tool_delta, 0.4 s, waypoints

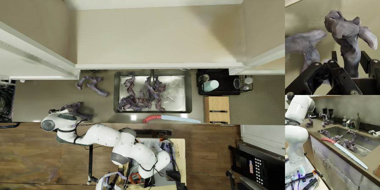R -722 989 -40, -42 89 19, -81 -47 36, 43. Camera 1150, -6 99 10, 100 6 0

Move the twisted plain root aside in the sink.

R496502497500500501526
